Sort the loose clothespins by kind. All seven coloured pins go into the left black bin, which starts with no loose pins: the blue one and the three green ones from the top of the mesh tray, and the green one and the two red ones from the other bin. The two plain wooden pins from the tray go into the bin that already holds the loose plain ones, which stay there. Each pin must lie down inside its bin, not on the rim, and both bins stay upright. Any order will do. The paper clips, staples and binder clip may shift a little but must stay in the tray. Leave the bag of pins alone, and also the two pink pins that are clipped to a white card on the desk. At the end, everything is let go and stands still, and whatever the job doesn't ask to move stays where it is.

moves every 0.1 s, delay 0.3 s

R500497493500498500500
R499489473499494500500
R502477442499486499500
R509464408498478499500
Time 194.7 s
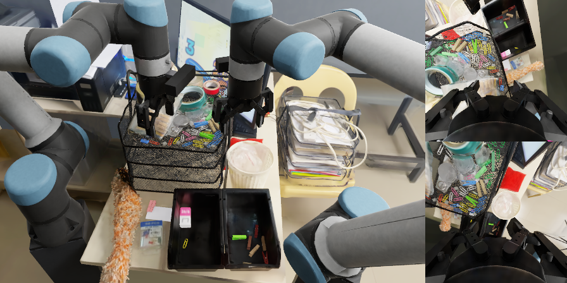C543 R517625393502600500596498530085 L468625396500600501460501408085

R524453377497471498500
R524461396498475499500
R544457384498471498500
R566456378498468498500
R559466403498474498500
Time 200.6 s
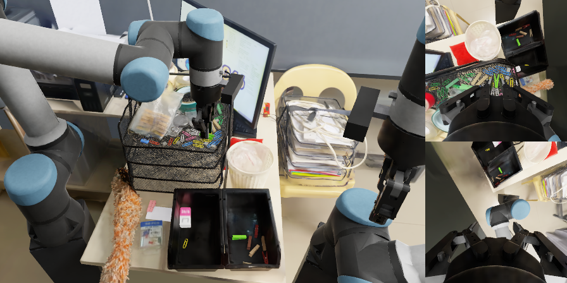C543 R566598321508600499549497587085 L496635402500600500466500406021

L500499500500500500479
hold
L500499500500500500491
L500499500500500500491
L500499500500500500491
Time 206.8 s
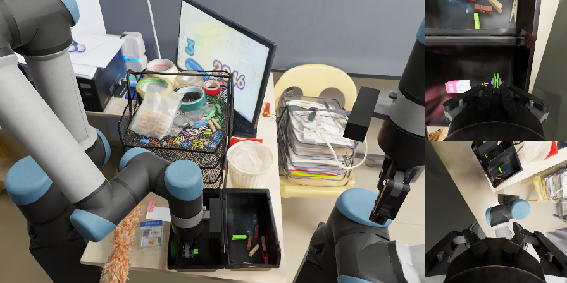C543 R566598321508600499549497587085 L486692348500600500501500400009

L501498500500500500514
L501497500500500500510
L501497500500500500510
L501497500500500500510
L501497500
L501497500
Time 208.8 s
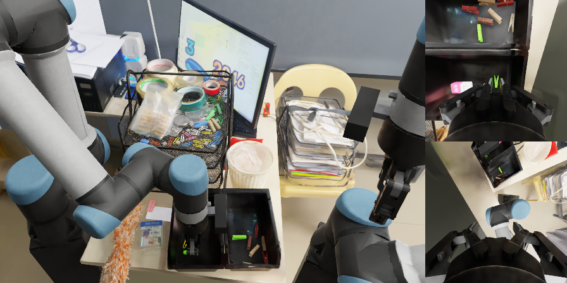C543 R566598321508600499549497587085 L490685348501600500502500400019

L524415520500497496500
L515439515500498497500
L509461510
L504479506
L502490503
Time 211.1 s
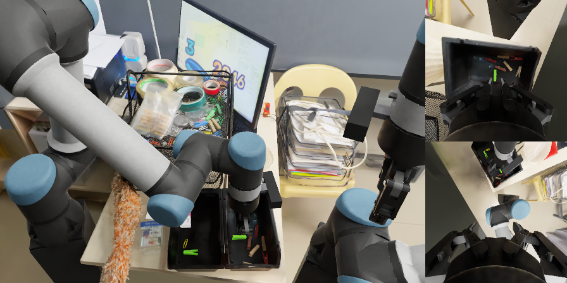C543 R566598321508600499549497587085 L520682358502600500512500401019

L499506501
L499504500
L499503500
hold
hold
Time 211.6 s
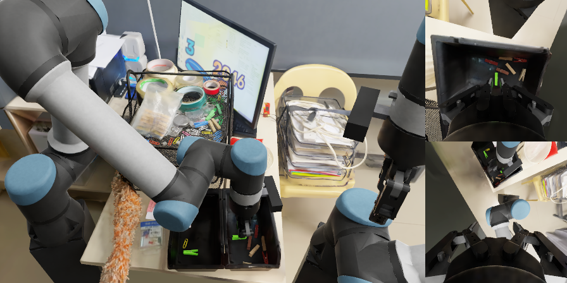C543 R566598321508600499549497587085 L520687359502600500513500401019

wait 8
L500504500
L500508500
L500513500500501500500
L500516500
L500517500501502500500
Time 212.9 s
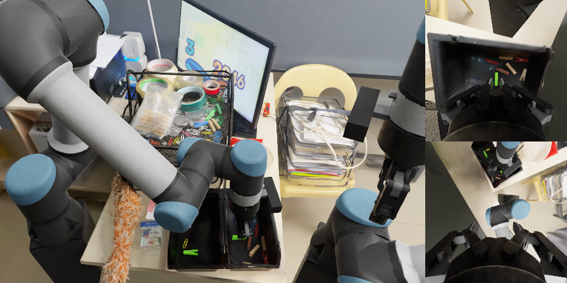C543 R566598321508600499549497587085 L520687359501600500513500401019

L500517500
L499515500501502500500
L499511500
L499508500
L499506500
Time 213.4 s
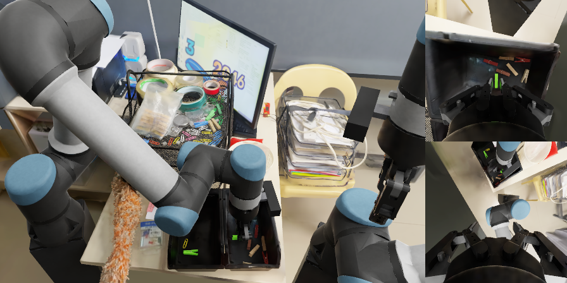C543 R566598321508600499549497587085 L520691359502600500512500401019

L500504500
L500503500
L500503500
hold
hold
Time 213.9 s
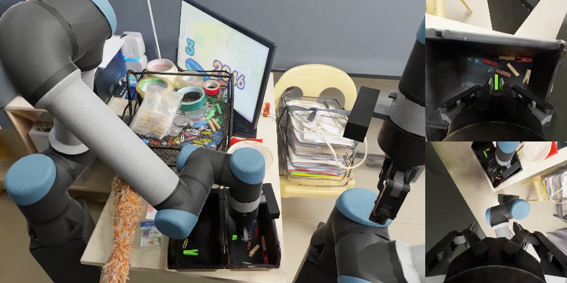C543 R566598321508600499549497587085 L520693359502600500511500401019

L500500500500500500481
L500499500500500500481
L500499500499500500481
hold
L500499500500500500493
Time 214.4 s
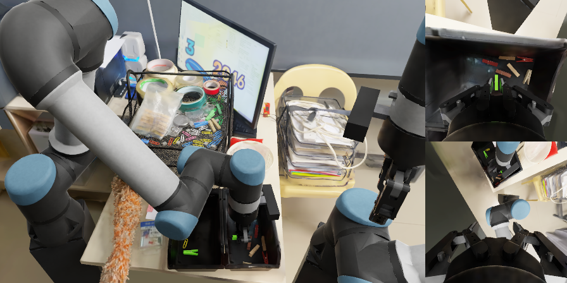C543 R566598321508600499549497587085 L520694359501600501510500401019

L500499500500500500493
L500499501500500500493
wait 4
L500493500
L500487500
L500482499
L501478499
L501480499
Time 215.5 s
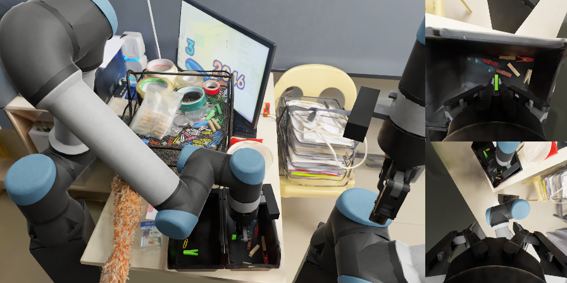C543 R566598321508600499549497587085 L520693359501600500510500401008

L501485499
L501490499
L501495499
L501497499
hold
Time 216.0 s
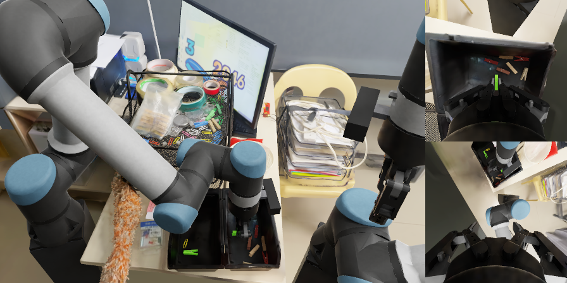C543 R566598321508600499549497587085 L520688359501600500510500401008

hold
hold
hold
hold
L499488499
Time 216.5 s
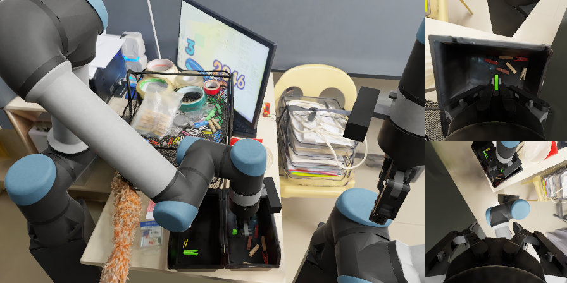C543 R566598321508600499549497587085 L520687359501600500510500401008

L496454499500501497493
L487410500500502495493
L473368503500503492493
L474385504500502493493
L461372509500503491493
L452378513500502492493
L460406511501502493493
L463425511501501495493
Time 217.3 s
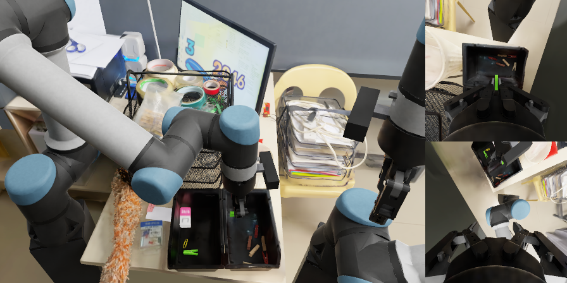C543 R566598321508600499549497587085 L516661359507600500508499400008

L475453508501501497493
L484473506
L491486504
L496493502
L498497501
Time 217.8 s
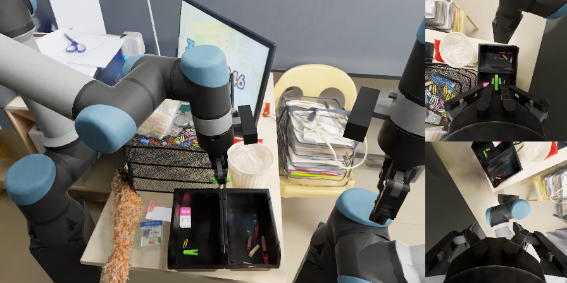C543 R566598321508600499549497587085 L504633362513599500507499400008

hold
hold
hold
hold
hold
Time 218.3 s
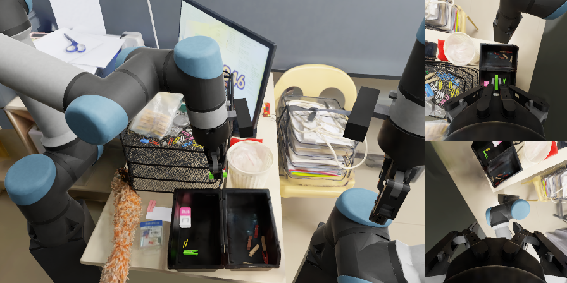C543 R566598321508600499549497587085 L503631362514599500506500400008

L501510499
L501535494499501502493
L497571490499501504493
L489608486500502506493
L476637487500502508493
L477614490500502507493
L464619494500502508493
L454614499500502508493
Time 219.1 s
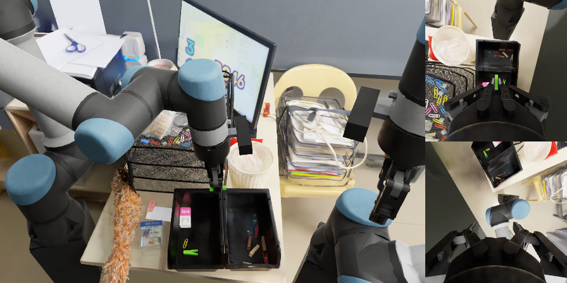C543 R566598321508600499549497587085 L503645361511599500505499400008

L449607503500502508493
L453587505500501507493
L464560505500501505493
L477536504500500503493
L486520502
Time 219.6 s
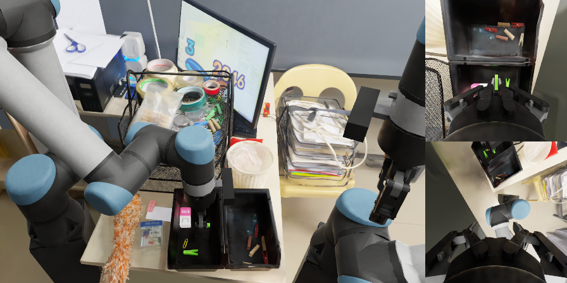C543 R566598321508600499549497587085 L493681359504600500503500400008

L493510501
L496506500
L497504500
L498503500
L499502500
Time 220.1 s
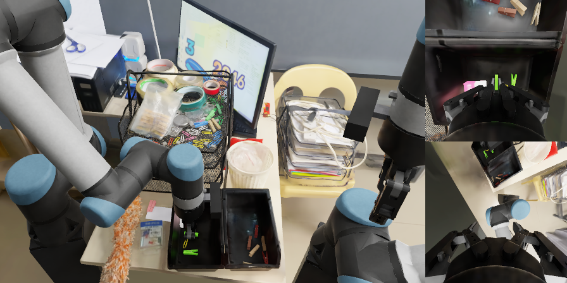C543 R566598321508600499549497587085 L486692360501600500502500400008

hold
hold
hold
hold
L500497500500500500514
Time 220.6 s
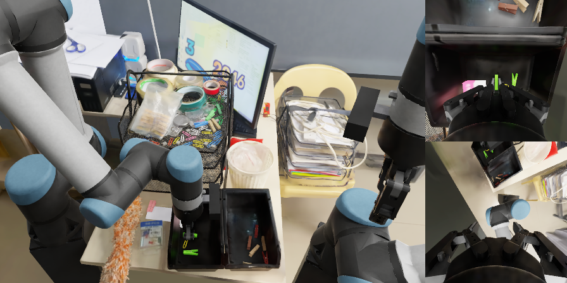C543 R566598321508600499549497587085 L485693360500600500503500400008

L500496500500500500509
L500496500500500500509
L501496500500500500509
L501497500
L501497500
L501498500
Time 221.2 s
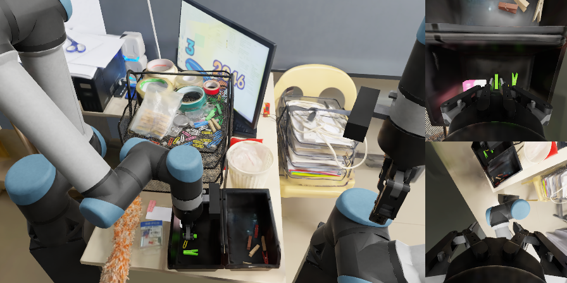C543 R566598321508600499549497587085 L485693360500600500503500400017

hold
hold
hold
hold
hold
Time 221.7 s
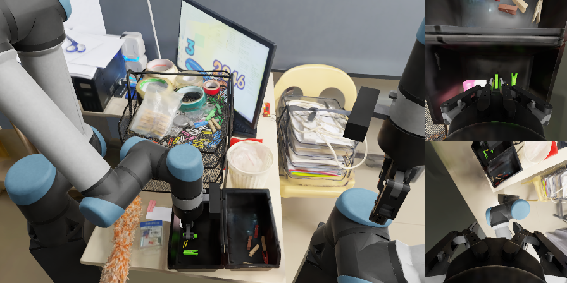C543 R566598321508600499549497587085 L485692360500600500503500400016

L503494500
L510477500499501499500
L518451501498501497500
L525421505497502495500
L526392510496502493500
L520369517495502492500
L513392515496502494500
L502386520496502494500
L492388523497502494500
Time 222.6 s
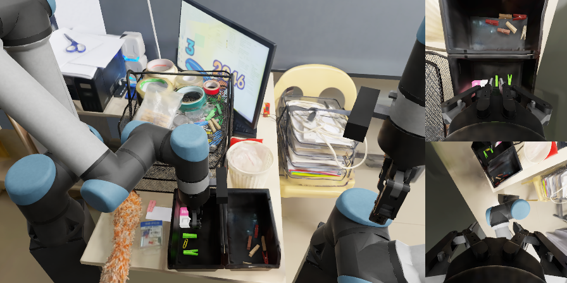C543 R566598321508600499549497587085 L491675361504600498501498400016

L485393525497502494500
L484411522498501495500
L486438516499501496500
L491463510
L495481505
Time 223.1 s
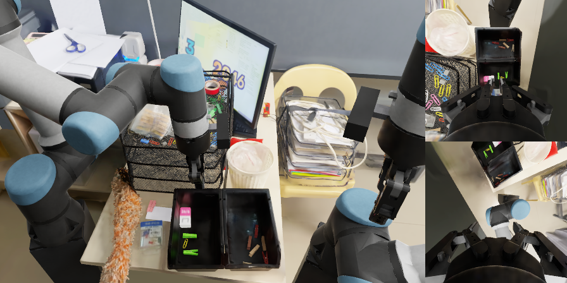C543 R566598321508600499549497587085 L492641367510599494499494400016

L497491502
L499496501
hold
hold
hold
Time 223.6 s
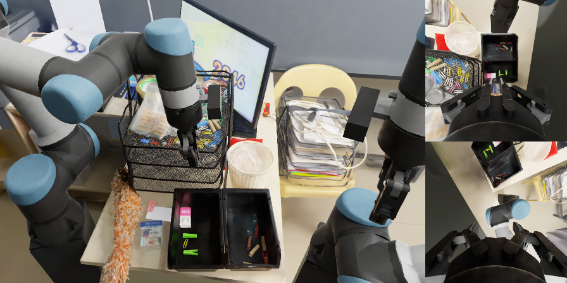C543 R566598321508600499549497587085 L489628370513599493498493400016

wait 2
L503501512501497502500
L510500542503491506500
L515500583506482512500
L514500619507475517500
L511501604506478515500
L503502611505478516500
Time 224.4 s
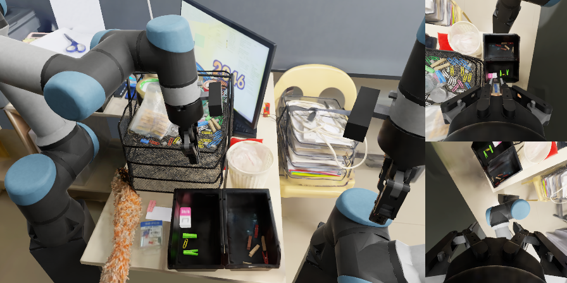C543 R566598321508600499549497587085 L490628373512599494501494400016

L498502593503482513500
L496502568502487510500
L496502544501491507500
L497502524500495504500
L499502512500497502500
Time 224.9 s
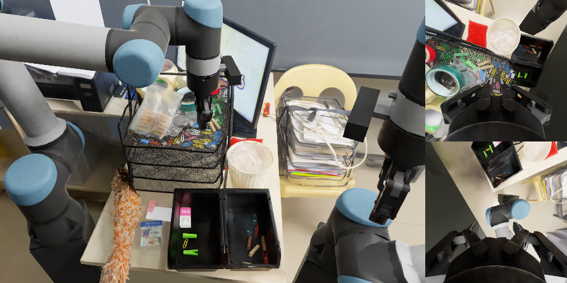C543 R566598321508600499549497587085 L493628404497600501523502403016

L500502506
L500502503
hold
hold
hold
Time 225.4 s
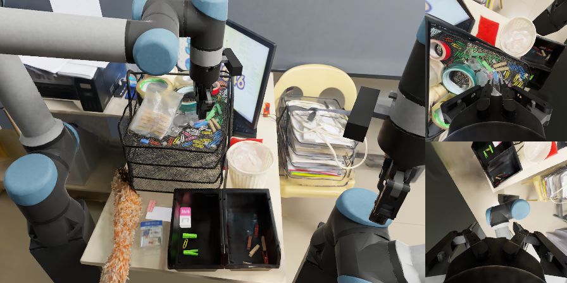C543 R566598321508600499549497587085 L492628413492600502529504404016

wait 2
L500505499500501500505
L499510499500501500505
L499514499500501500505
L499516499500501500505
L499516500
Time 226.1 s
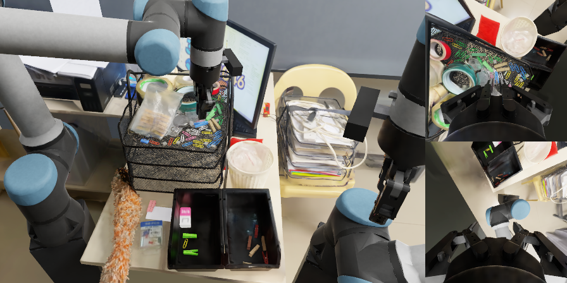C543 R566598321508600499549497587085 L492628413492600502529504405016

L499515500
L499513500
L500510500
L500506500
L500504500
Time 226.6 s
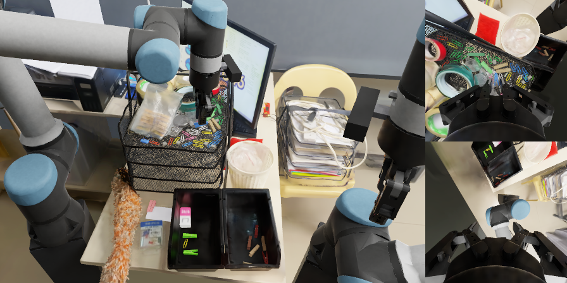C543 R566598321508600499549497587085 L492633413492600502529504404021

L500502500
hold
hold
hold
hold
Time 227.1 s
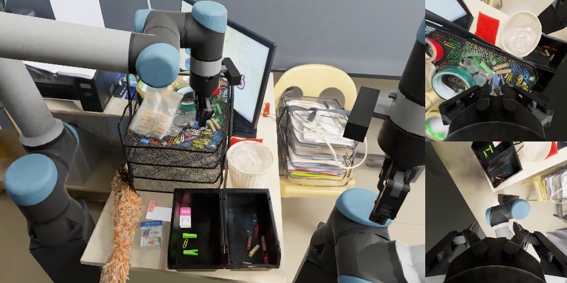C543 R566598321508600499549497587085 L492635413492600502529504404021

L500500500500501500479
L500500500500501500479
L500500500500500500479
hold
L500500500500500500491
L500500500500500500491
L500500500500500500491
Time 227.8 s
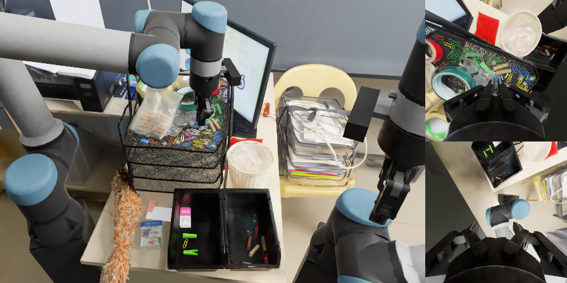C543 R566598321508600499549497587085 L492635413492600502528504404009

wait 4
L500494499
L500488499
L501482499
L501477500
L501478500
L500483500
L500488500
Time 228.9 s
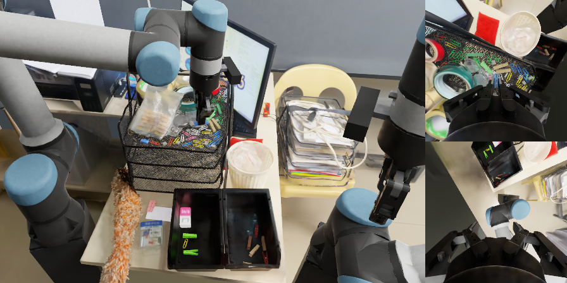C543 R566598321508600499549497587085 L492633413492600502528504404009

L500492500
L500495500
L500496500
L500497500
L500497500
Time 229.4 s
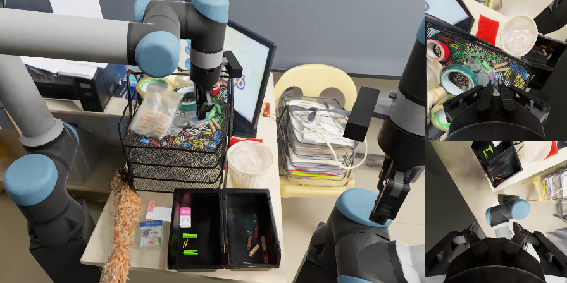C543 R566598321508600499549497587085 L492629413492600502528504404009

L500498500
hold
hold
hold
hold
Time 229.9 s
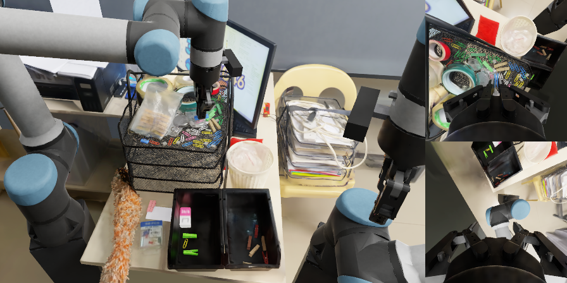C543 R566598321508600499549497587085 L492628413492600502528504404009

hold
L500500489500502499491
L501499461499507498491
L498499425498513496491
L492499392496519494491
L483500372495523493491
L483501396495519494491
L477503404495519495491
L479503426496515496491
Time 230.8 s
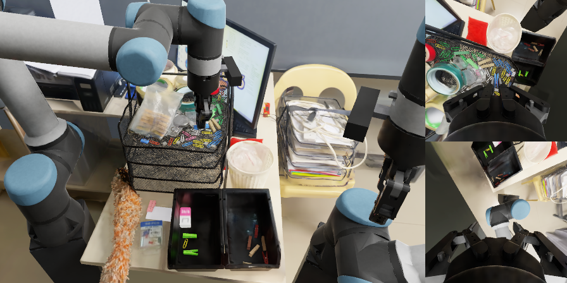C543 R566598321508600499549497587085 L492628398495600501519502402009

L484503449497511497491
L489503468498507498491
L493502483499504499491
L496502491
L498502496
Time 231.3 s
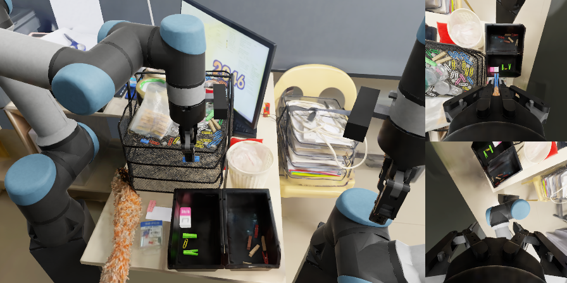C543 R566598321508600499549497587085 L486628371501600497501497400009

L499501498
hold
hold
hold
hold
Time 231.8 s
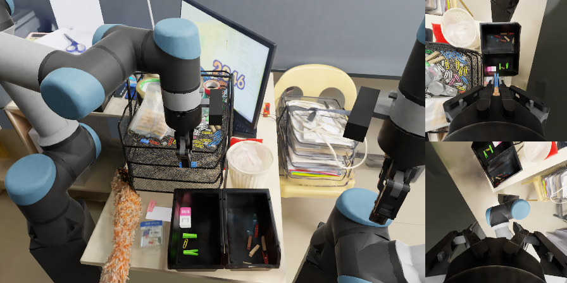C543 R566598321508600499549497587085 L485628368501600496499497400009

L504508499
L512528497503499501491
L521558494506498501491
L528591493510498502491
L529620493513497502491
L522600495511498501491
L515611498512498501491
L505614502513498500491
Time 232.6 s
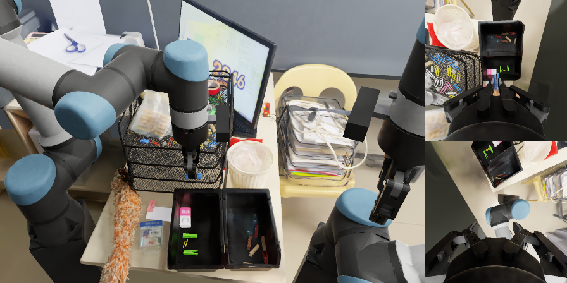C543 R566598321508600499549497587085 L489640367500600500500500400009

L497617506514498500491
L491608509513499500491
L489585509511499500491
L491556508507500500491
L494533506505500500491
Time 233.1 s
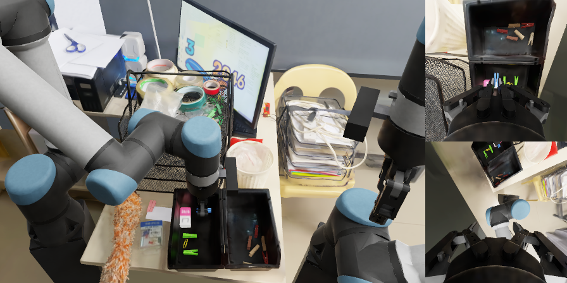C543 R566598321508600499549497587085 L494674366499599513502513401009

L496517504
L498509502
L499504501
L500503501
hold
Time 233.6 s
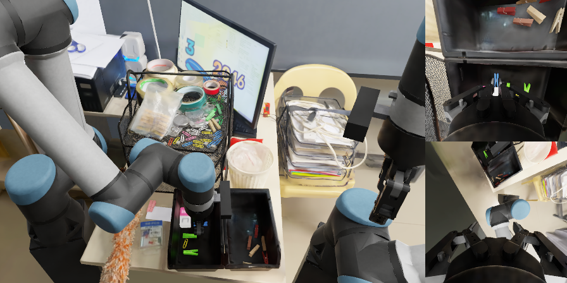C543 R566598321508600499549497587085 L491691368500598520502520402009

hold
hold
hold
hold
hold
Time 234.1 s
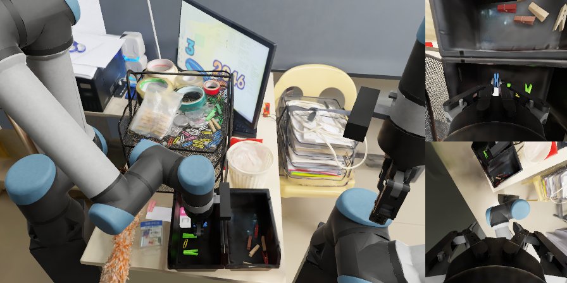C543 R566598321508600499549497587085 L491692368499598521502521402009

L500497500499500500514
L500496500499500500510
L500496500499500500510
L500496499500500500510
L500497499
L500498499
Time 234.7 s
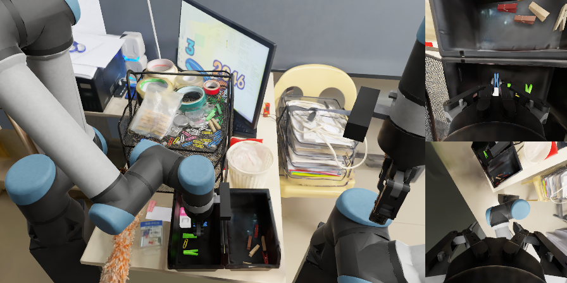C543 R566598321508600499549497587085 L491692368499598521502521402013

L501498499
L501498499
L501498500
hold
hold
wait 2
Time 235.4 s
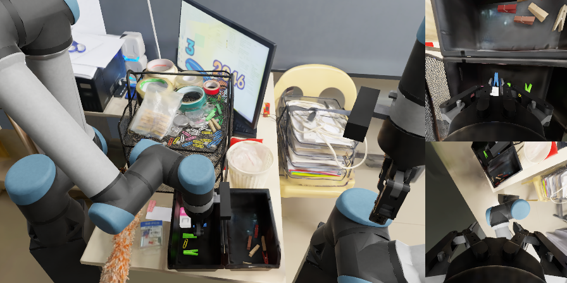C543 R566598321508600499549497587085 L491691368499598521502521402019

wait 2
L502494499
L506476498498499499500
L510450496497499497500
L512419495496498496500
L510391497495498495500
L502369501494498494500
L498393503495498495500
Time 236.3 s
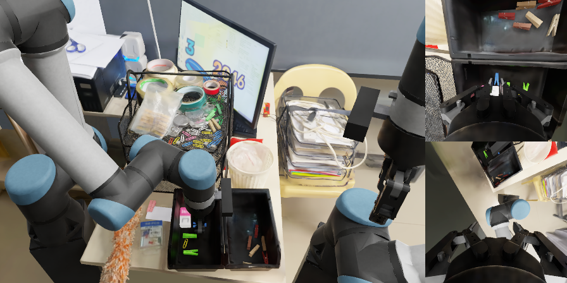C543 R566598321508600499549497587085 L493686368500598520503520402019

L488388508495498495500
L479392512495498495500
L473397514495498495500
L474415513496499496500
L479442510497499497500
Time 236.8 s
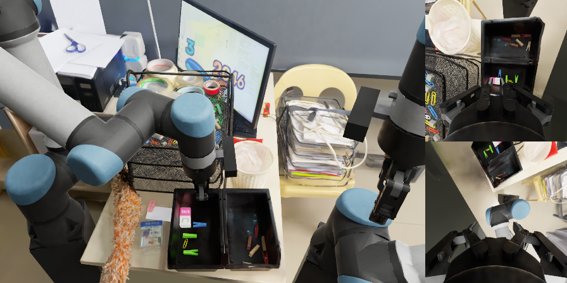C543 R566598321508600499549497587085 L494653368505599515506515401019

L486465506
L492482503
L496492501
L498497501
L499499500
